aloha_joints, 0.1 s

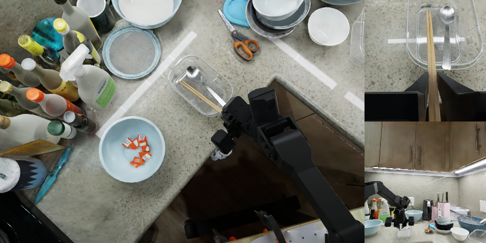R joints 6 119 93 -30 -14 -21, 516 100 85, 50 30 -81, 52 -85 1, 8. Camera 408 259 835, 16 -4 -99, -26 -96 0
[0.112, 2.083, 1.615, -0.521, -0.245, -0.370, 0.10]

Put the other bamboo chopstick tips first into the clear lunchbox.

[0.112, 2.083, 1.614, -0.519, -0.245, -0.369, 0.28]
